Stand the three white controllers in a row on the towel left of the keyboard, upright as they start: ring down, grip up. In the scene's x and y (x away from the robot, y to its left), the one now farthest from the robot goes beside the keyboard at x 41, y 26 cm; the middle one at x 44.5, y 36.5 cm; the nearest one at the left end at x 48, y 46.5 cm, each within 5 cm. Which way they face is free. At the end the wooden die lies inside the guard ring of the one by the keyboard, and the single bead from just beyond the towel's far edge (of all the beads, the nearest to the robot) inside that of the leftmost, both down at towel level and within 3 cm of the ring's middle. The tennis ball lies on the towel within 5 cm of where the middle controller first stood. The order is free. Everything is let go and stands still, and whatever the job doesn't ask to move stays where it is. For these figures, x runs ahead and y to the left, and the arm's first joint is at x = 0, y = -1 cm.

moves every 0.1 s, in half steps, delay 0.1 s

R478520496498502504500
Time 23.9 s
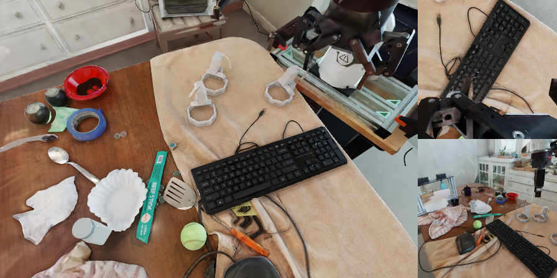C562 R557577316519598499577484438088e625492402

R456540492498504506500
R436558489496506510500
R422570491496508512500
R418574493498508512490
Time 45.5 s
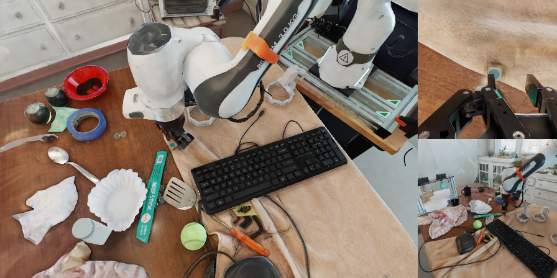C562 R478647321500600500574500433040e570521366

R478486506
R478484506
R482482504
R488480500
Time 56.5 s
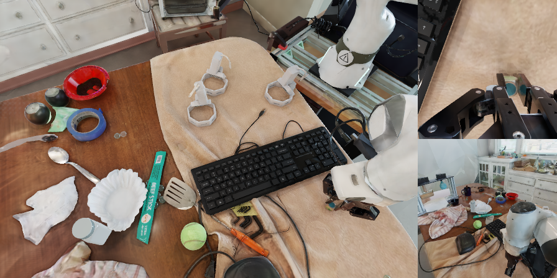C562 R586655278501600500569499428020e608506355

R502516510
R502516512
R502516512
R502516512
R502516512
R502516512
R502516512
R502516512
R502516512
R502508512502498502524
R502502512502498502524
R502500512502498502524
R502496510500498502515
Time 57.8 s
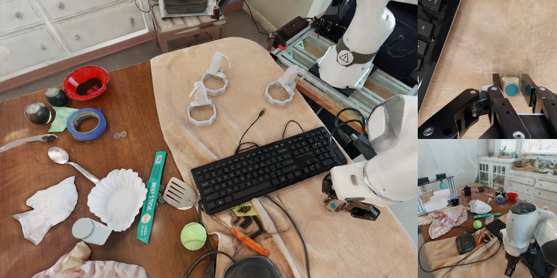C562 R586656278501600500569499428038e608506354

R502462508500498504506
R502430510
R500404522
R500386538504498502500
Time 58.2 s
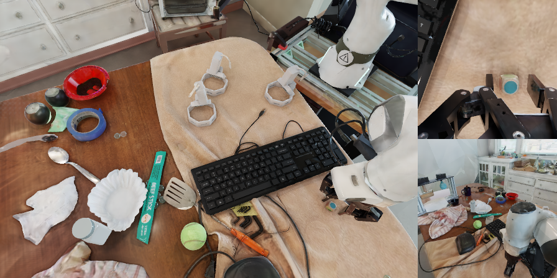C562 R585653277500600499569499428044e608505357

R497386566508502498500
R493394590512506494500
R489414614514508492500
R487432628514508490500
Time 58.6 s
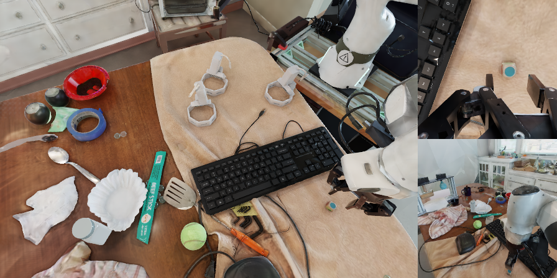C562 R583640281502600502566500425044e611500366

R489446634514506490500
R491454636514506490500
R493456634514506490505
R493456632514506488505
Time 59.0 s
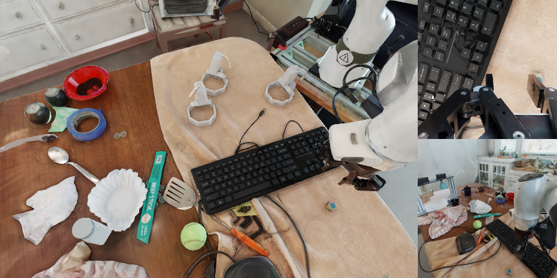C562 R580635296506599508561503421046e612496376

R493456632514506488505
R493456630512506488500
R495456630512506488500
R495456628512506488500
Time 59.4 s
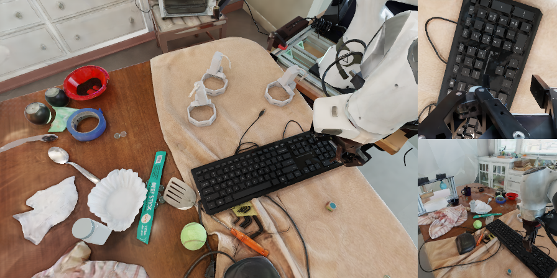C562 R576631310512598514557505418051e614494384

R497456628512506488500
R495458628512506490500
R495460628512506490506
R493462630512506490506
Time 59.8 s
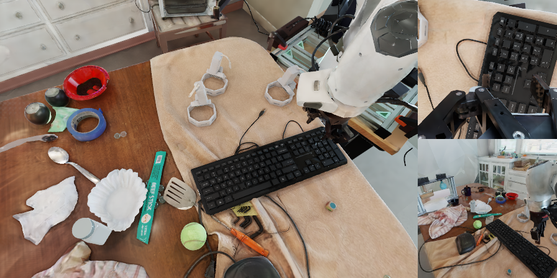C562 R573627324519596518551506414053e616492391

R491464632514504492506
R491466632514504492500
R491470632514504492500
R493472630514504492500
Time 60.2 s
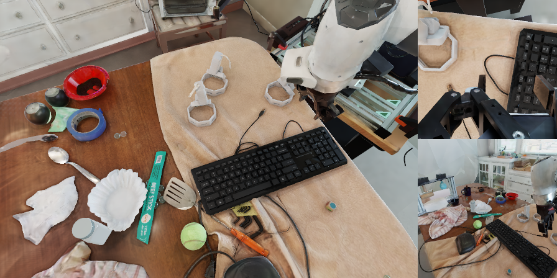C562 R570624339525594523546509412059e618492398

R493476630514504492500
R493480628514504492500
R499484600510502494500
R501486592506498496500
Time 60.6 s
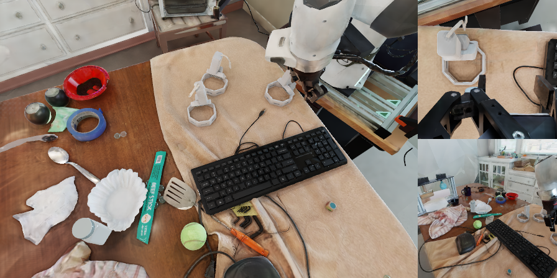C562 R567623353530592526542512410059e619492402

R503486586506496498500
R505486586504494498500
R507486574504494498500
R509486568502494498500
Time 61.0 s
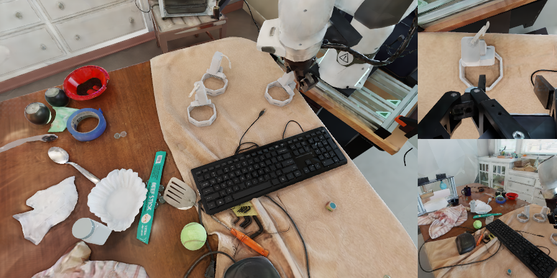C562 R565623361532591527541513410059e620492404

R512486562502494500500
R512486560502494500500
R512486556502494500500
R512486554502492500500
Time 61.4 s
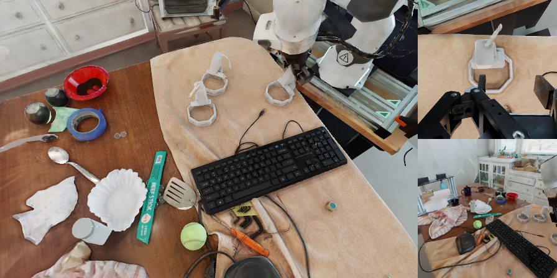C562 R564623365532591527541513409059e621492406

R514488552502492500500
R514488552504492500500
R514488550504494500500
R516488544502494500500
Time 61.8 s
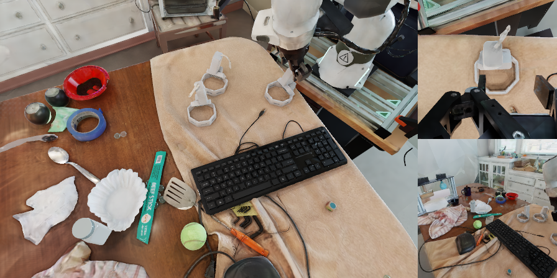C562 R563622368531591527541513410059e622492407

R516488538502494500500
R516488534502494500500
R516488532502494500500
R516488532504492498500
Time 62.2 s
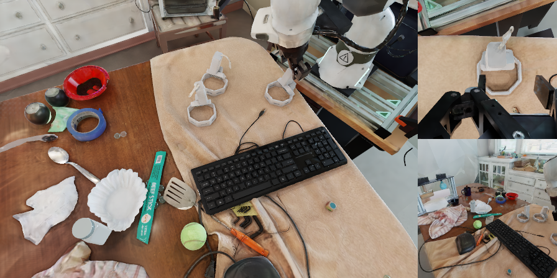C562 R563622368531591527541513409059e623492408

R516488532504492498500
R514490526
R510490516
R506494508
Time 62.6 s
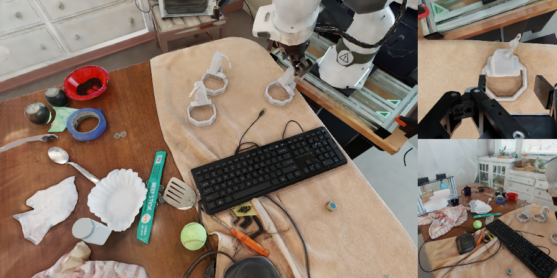C562 R565621372532590529543514411059e624493409

R502496502
hold
hold
hold
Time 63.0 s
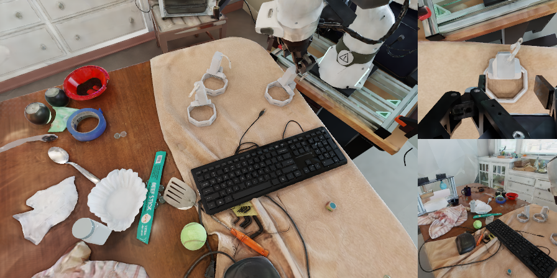C562 R565621373531591529544513411059e626493411

hold
hold
hold
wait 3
R496500498
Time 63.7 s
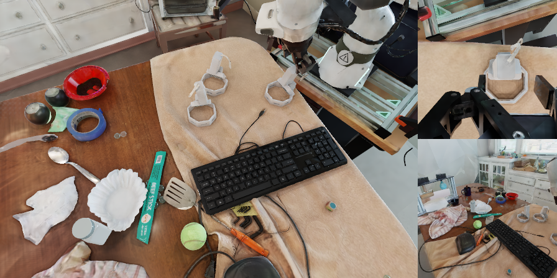C562 R566621373531590530544514411059e626493410

R496500496
R496498496
R496498496
R498498498
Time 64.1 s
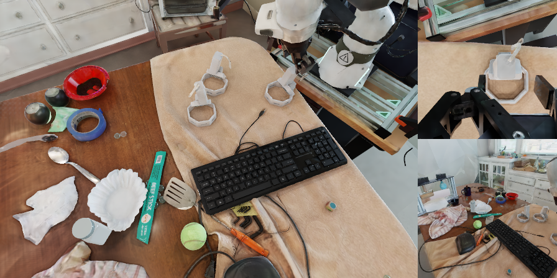C562 R565621373531590530544514411059e626493410

hold
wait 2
R510524506500500502500
R516544512
R520554514
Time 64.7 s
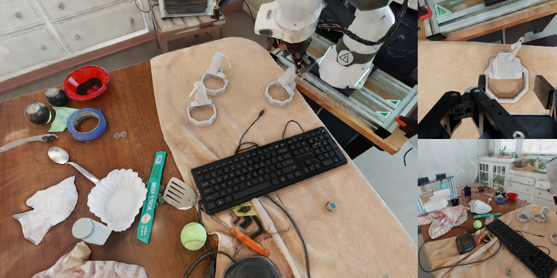C562 R565622373531590530544514411059e625493409

R520560516502500506500
R518556516502500506500
R516550514500500508500
R514542512500502508500
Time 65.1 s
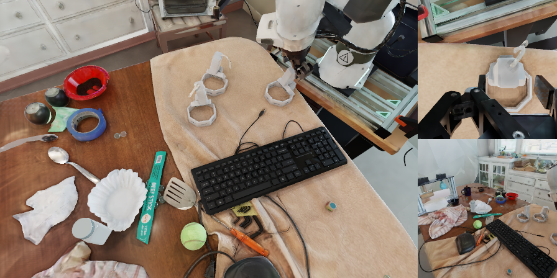C562 R568629375531590531545515412059e623492408

R512534510500502508500
R510530508500502506500
R508526506500502506500
R506526506500502506500
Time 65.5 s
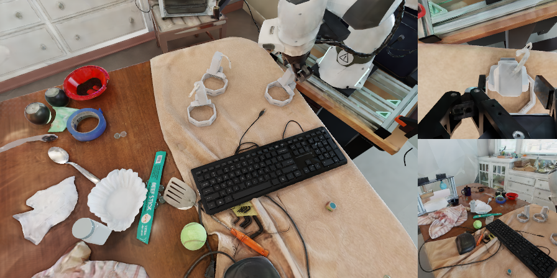C562 R569632376530590531546515412059e622492406

R506526506500502506500
R506522506500502506500
R506520506500504506500
R504516506500504506500
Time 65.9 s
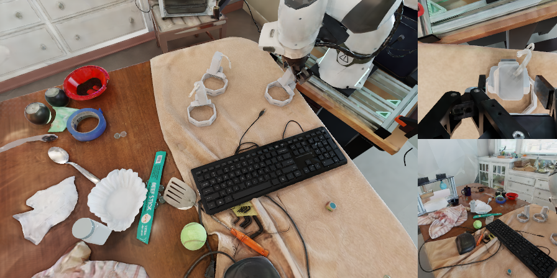C562 R570634376530590532546516413059e621492406

R504514504500504506500
R504512504500502506460
R504510504500502506460
R504510502500502506460
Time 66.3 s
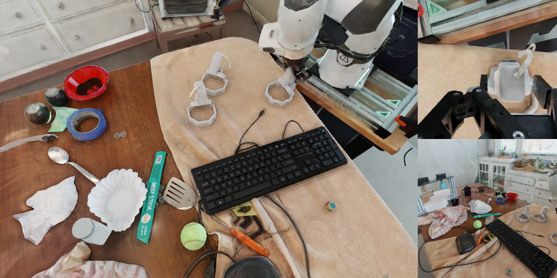C562 R570635377530590532546516413045e621492405

R504510502500504506460
R504508502500502506464
R504506502498502504472
R502506502498502504472
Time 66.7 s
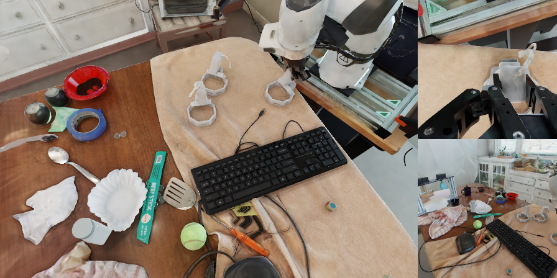C562 R570635377529590532545517412028e622492406

R502506502498502504472
R502506502
R502506502
R502506502
R502506502
R502506502
R502506502
R502506502
R502506502
R502506502
R502506502
R502506502
R502506502
R504462496
R506418490
R514404466
R522400442
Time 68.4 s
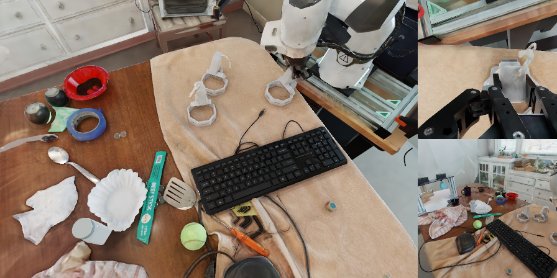C562 R570631376527590533545518412028e624492408

R531412424
R541438410
R543458402498502494490
R545472398500502492490
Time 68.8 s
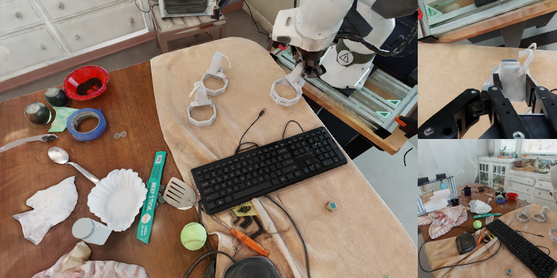C562 R573623365525592530544518412028e630493411

R543478396500502490490
R543482394502502490490
R541484392502502490490
R539486390502502490490
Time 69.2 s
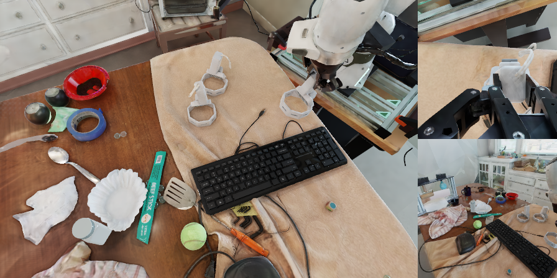C562 R578621352525592529543516411028e627492408

R539488390502502490490
R539488388502502490490
R539490388502502490490
R541490386502502492490
